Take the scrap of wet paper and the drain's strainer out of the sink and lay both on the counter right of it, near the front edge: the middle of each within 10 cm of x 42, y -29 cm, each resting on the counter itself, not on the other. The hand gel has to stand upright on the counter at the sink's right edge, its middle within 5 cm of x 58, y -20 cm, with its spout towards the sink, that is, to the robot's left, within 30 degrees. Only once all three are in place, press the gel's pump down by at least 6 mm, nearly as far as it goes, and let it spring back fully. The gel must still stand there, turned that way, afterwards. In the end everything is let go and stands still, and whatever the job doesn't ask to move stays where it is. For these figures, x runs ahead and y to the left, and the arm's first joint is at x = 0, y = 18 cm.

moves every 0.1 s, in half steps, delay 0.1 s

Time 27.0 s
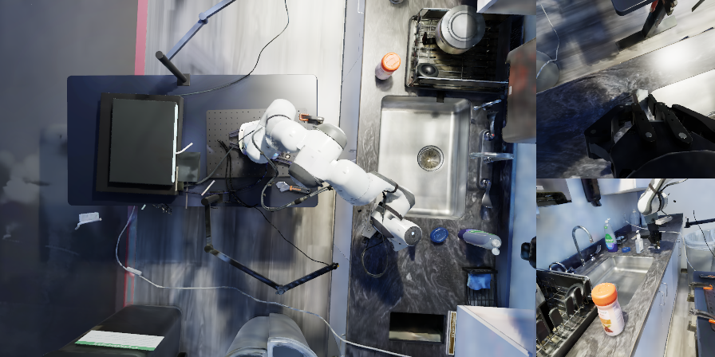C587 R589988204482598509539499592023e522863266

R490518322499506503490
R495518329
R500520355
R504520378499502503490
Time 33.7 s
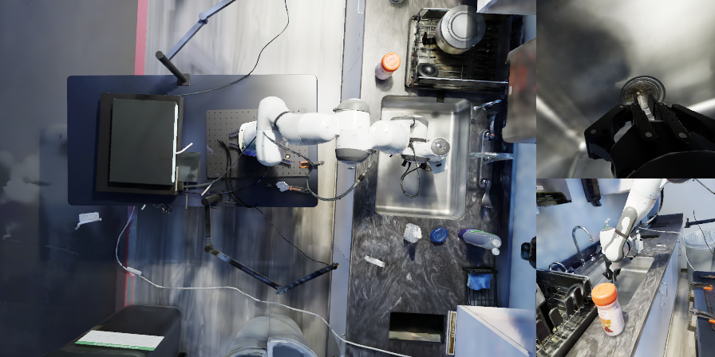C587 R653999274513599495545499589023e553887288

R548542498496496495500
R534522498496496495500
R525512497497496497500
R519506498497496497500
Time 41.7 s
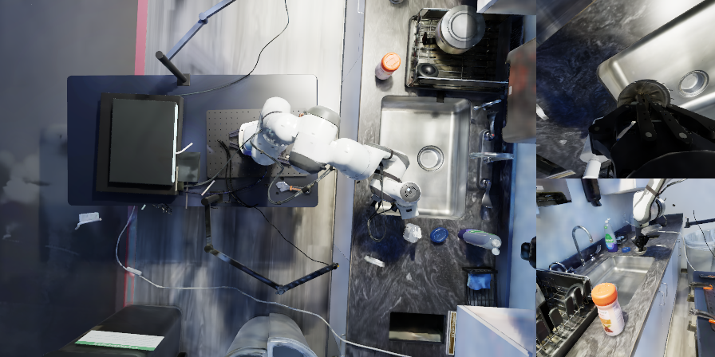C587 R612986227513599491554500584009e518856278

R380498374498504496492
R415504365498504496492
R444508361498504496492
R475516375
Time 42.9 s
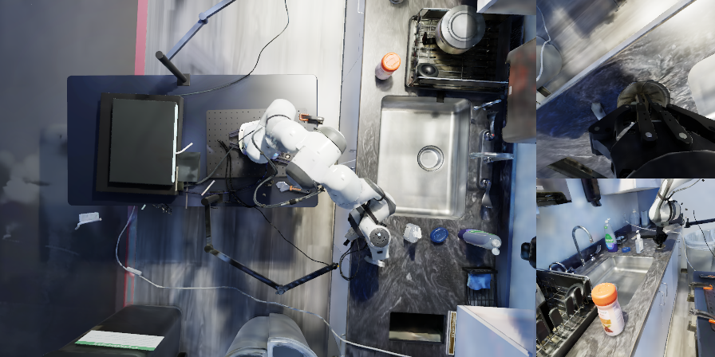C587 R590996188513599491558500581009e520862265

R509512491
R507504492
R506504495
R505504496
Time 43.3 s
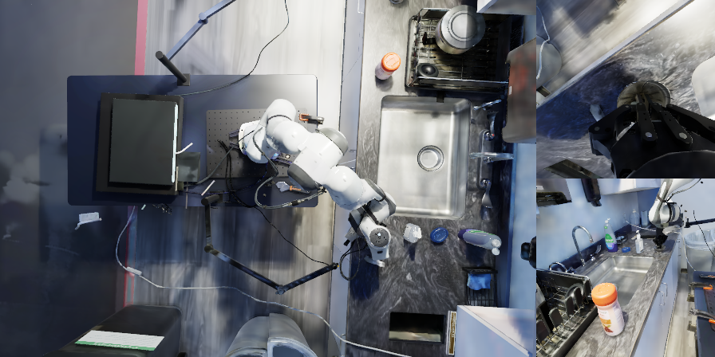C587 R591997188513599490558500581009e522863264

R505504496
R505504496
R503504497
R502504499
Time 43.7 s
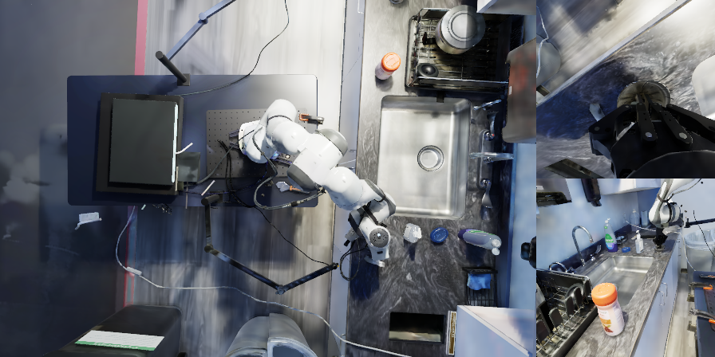C587 R591998187514599490558500582009e521863264

R500504500
R500504500
R498504501
R498504501
R498504501
R498504501
R498504501
R498504501
R498504501501500502514
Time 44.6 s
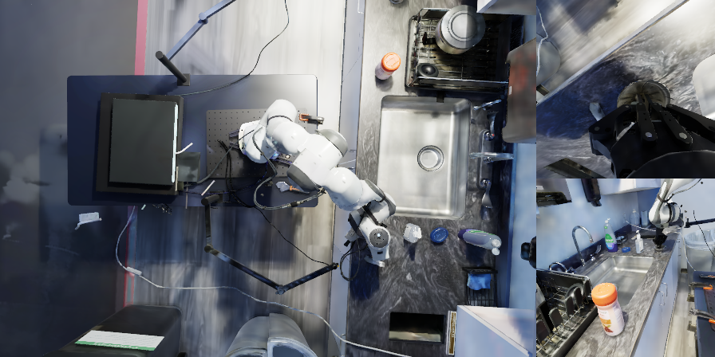C587 R592998187514598490558500582009e521863263

R498504501501500502514
R498504501501500502513
R500498500500500500505
hold
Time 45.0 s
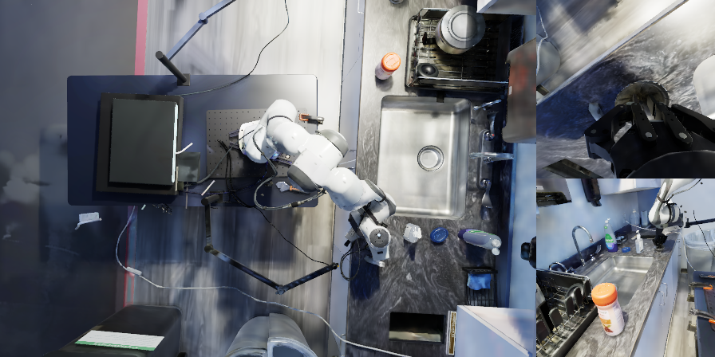C587 R592998187514598490558500582022e522863263

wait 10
R498476501501500502500
R496454502502498504500
R498416501502496505500
R503378503504494505500
R516342506505494506478
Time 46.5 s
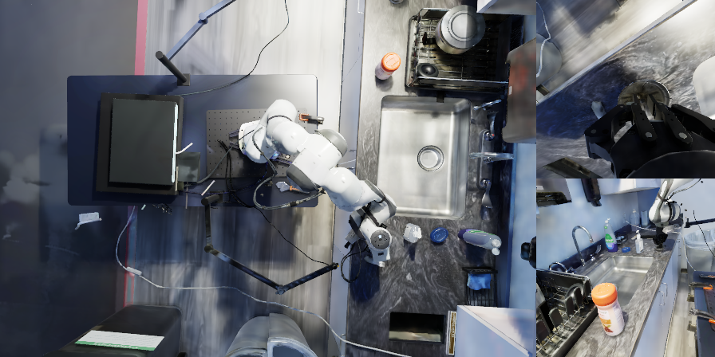C587 R591995186512599491556501583022e520862264

R526322510505492506478
R547316512506492508481
R562322511506492508490
R587346513504492509500
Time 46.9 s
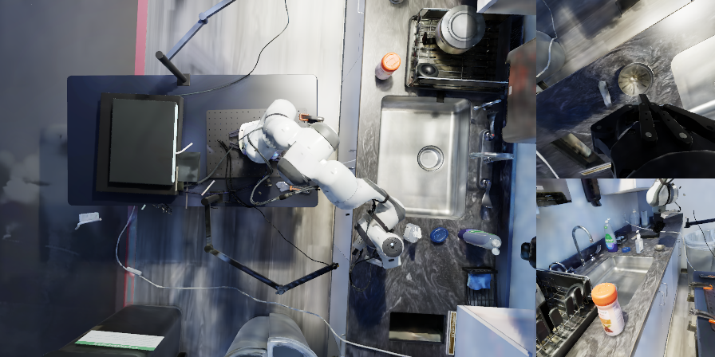C587 R594972187509600495552500586001e514858268

R610370514505492511500
R628410521505492511500
R643442521505490511500
R638474519502492510500
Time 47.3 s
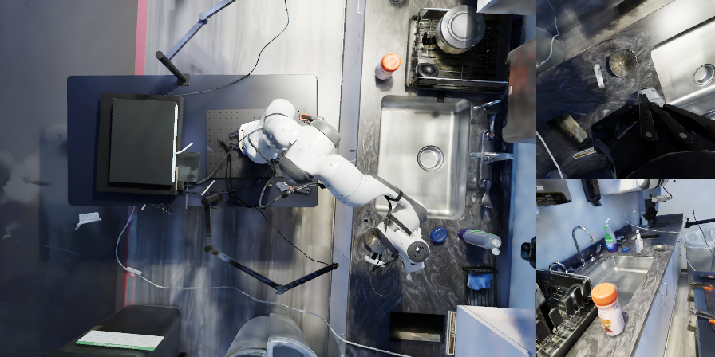C587 R610951190504600499546499589001e518859269

R628494517502494510500
R603500510501496508500
R582496507502498505500
R554490504
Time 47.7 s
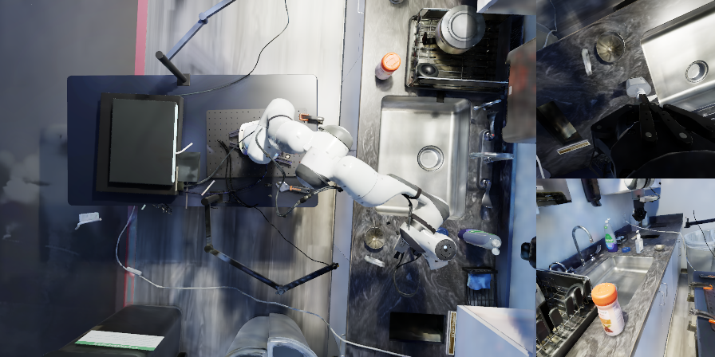C587 R623952193500600500543500590001e527866266

R537484503
R524482505
R519482507
R515482509
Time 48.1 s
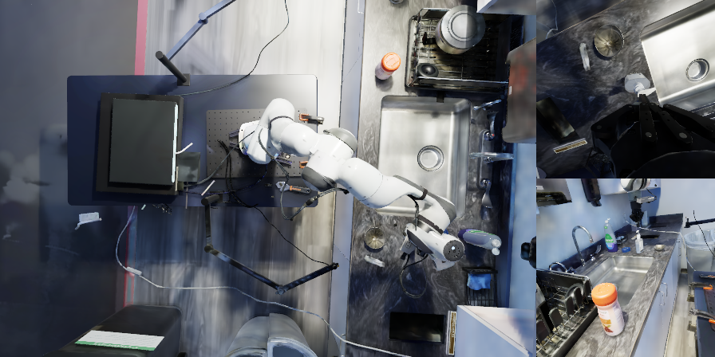C587 R627952192499600500542500591001e531870264

R513484509
R513486509
R510492508
R508498507
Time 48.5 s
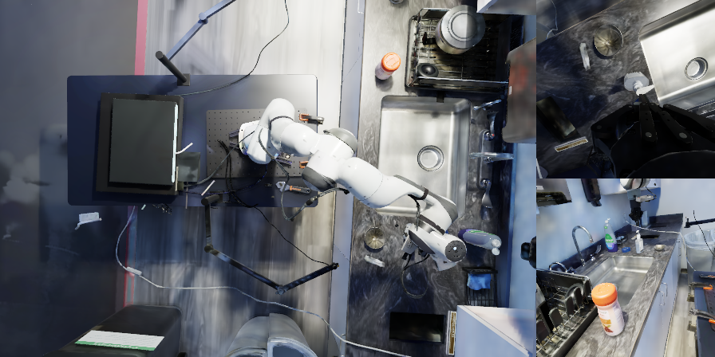C587 R628950192499600500543500590001e532870264

R505502506
R504504505
hold
hold
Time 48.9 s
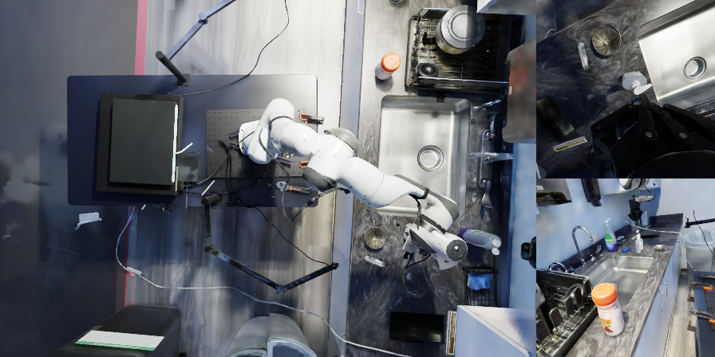C587 R629950193499600501543500590001e532871264

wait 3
R498518495
R499536492
R499544492
R498546490
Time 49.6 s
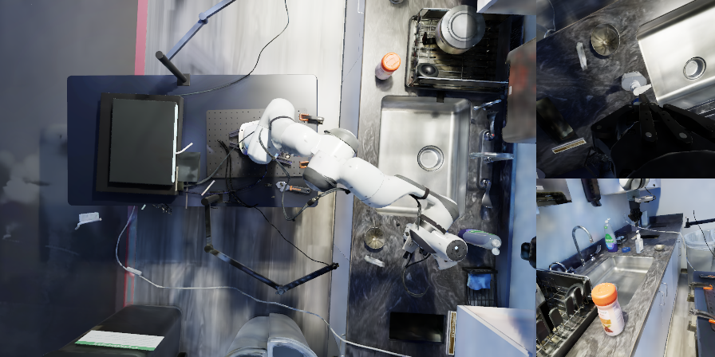C587 R629952193499600501543499590001e533871264

R498540490
R497532493
R495526494
R492524497
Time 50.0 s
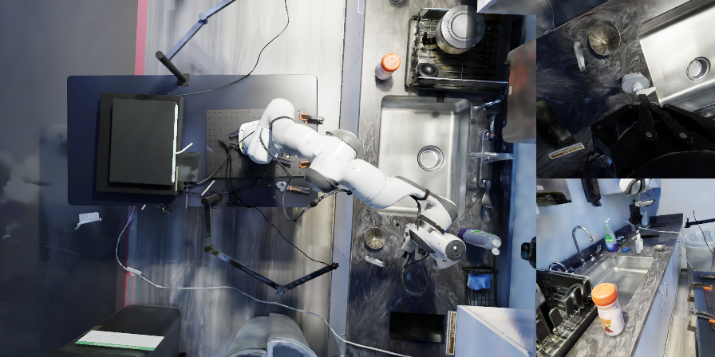C587 R629958193498600502544499590001e534873263

R490524498
R488524499
R487522501
R487520501
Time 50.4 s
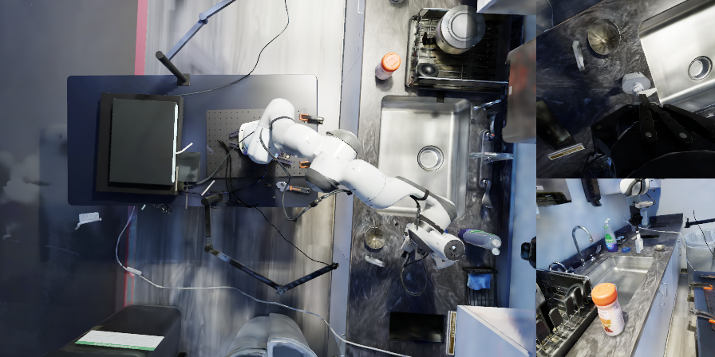C587 R629960193499600501544499590001e534873263

R487516501
R487514501
R487514501
R487514501
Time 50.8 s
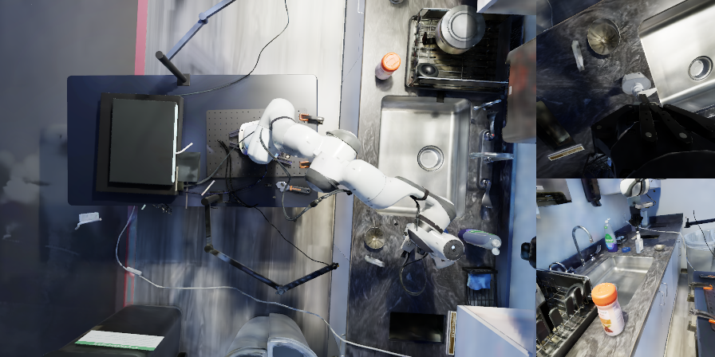C587 R629960193499600501544499590001e534873263

R486512502
R486508504
R488506503
R492506501
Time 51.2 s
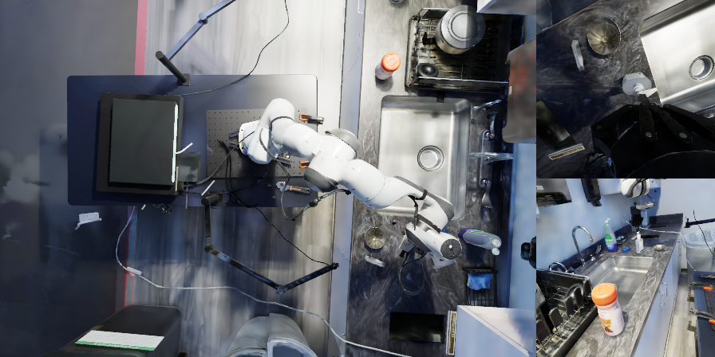C587 R628961193500600501544499590001e533872264

R496506500
R497506499
R499506498
R501506497
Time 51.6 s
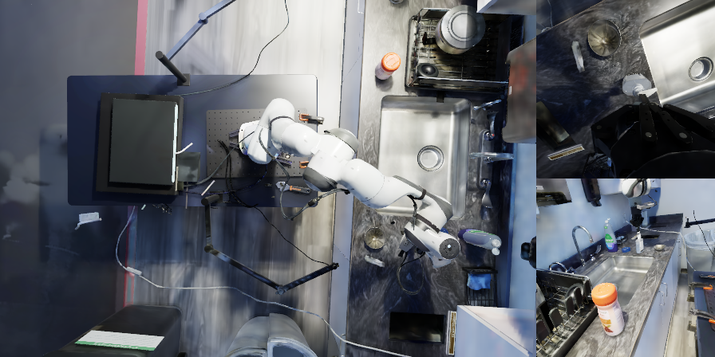C587 R627961193500600501543499590001e532871264

R501506497
R501506497
R501506497
R501506497
R501506497
R501506497
R501488497
R501470497
R497452499
R495432498
R484418498501500502540
R473408499499500503540
R463404497498500501540
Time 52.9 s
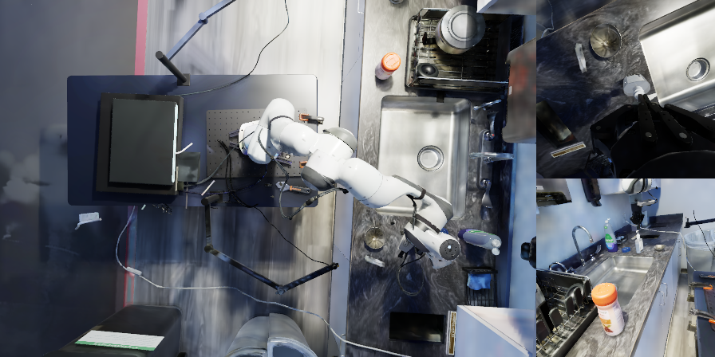C587 R626955193500600501543499590008e530869265

R453400499498500501540
R452412500499500503540
R455424503499500503540
R468446501497500503540
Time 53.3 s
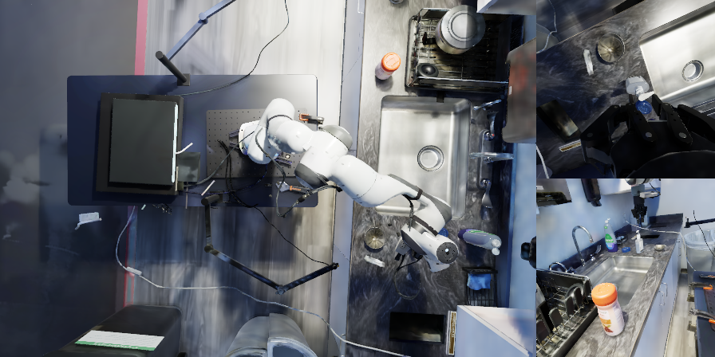C587 R621945193501600502543498590042e526865266

R481464502497500503540
R489474500497498503532
R493478499498498505524
R495478498495498504515
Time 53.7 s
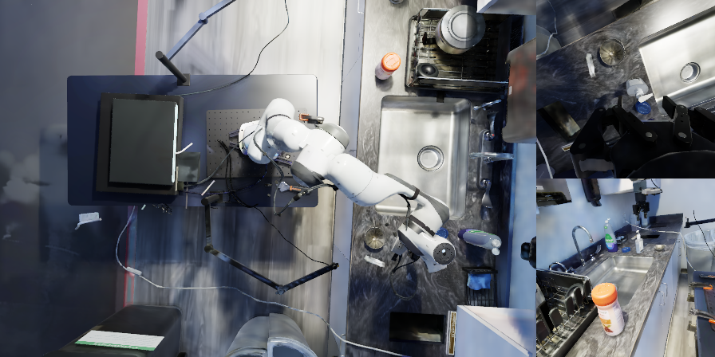C587 R618942193502600502543497590077e523863267

R497476497495500504507
R498476496
R502480499
R504486500
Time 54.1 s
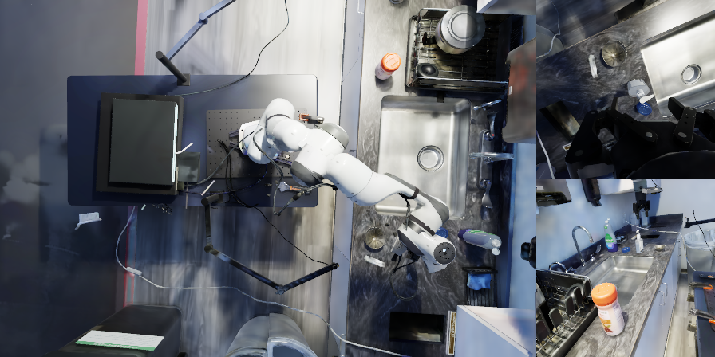C587 R617940193500600501543499590088e523862268

R506494499
R506500499
R504504498
R503506497
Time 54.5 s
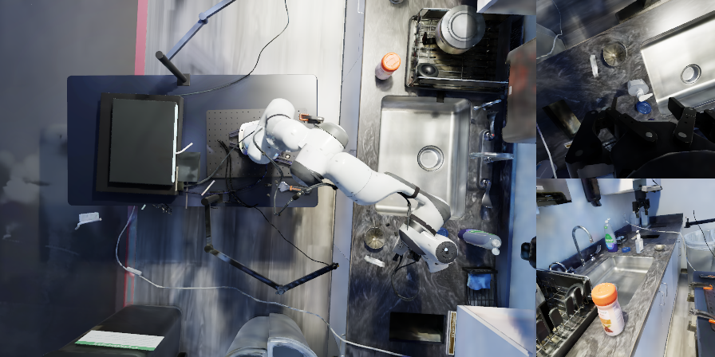C587 R617938193500600500543500590088e523862268

R503506497
R503506497
R503504497
R503502497
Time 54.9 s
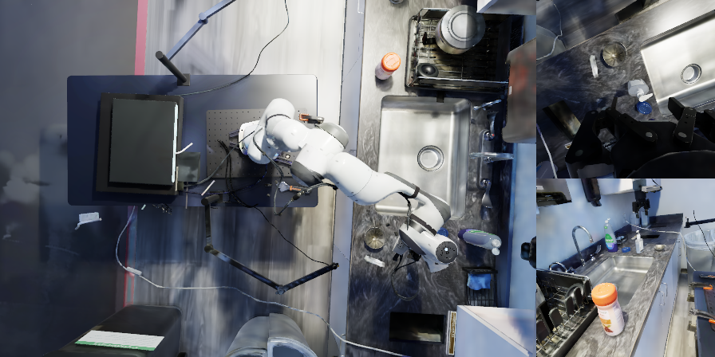C587 R617939193499600500543500590088e523862268

hold
hold
hold
hold
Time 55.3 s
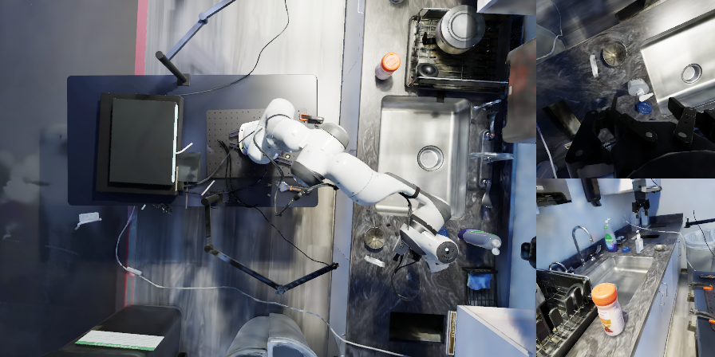C587 R618939193499600500543500590088e523863268

hold
hold
hold
hold
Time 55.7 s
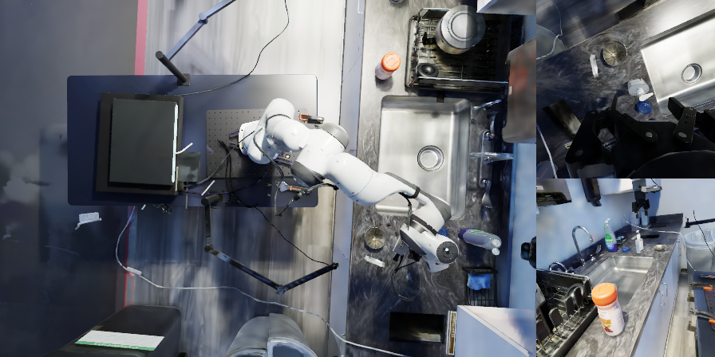C587 R618939193500600500543500590088e523863268

hold
hold
hold
hold
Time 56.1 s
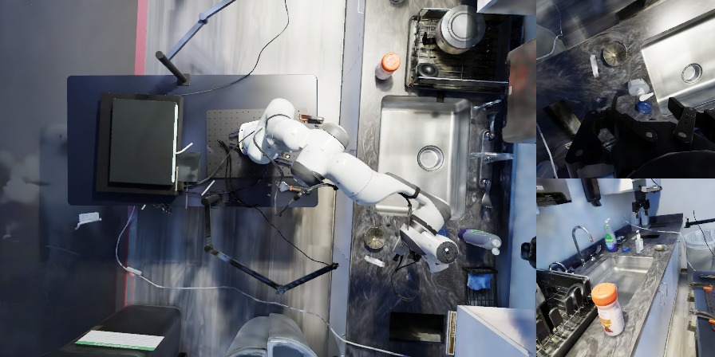C587 R618939193500600500543500590088e523863268

hold
hold
hold
hold
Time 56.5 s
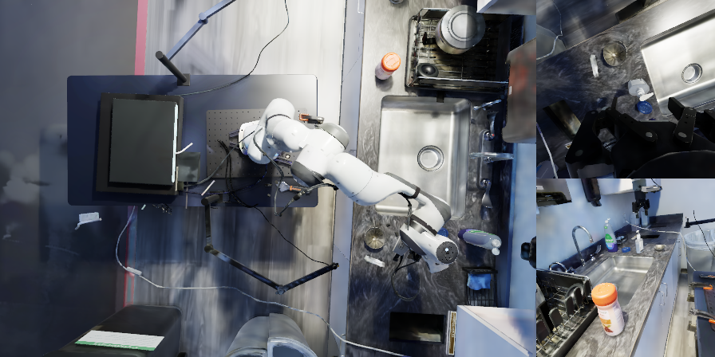C587 R618939193500600500543500590088e523863268

done
